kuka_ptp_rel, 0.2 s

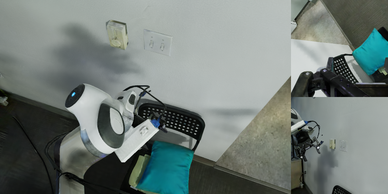R joints 10 -21 16 -127 -30 99 -14, 432 72 452, 15 -58 -80, -66 54 -52, 85. Camera 132 20 1243, 48 14 -86, 29 -96 0

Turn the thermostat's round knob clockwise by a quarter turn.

PTP_REL {A1 0.75, A2 3.11, A3 2.57, A4 1.41, A5 -5.68, A6 0.68, A7 -0.95}
GRIP(58.4)
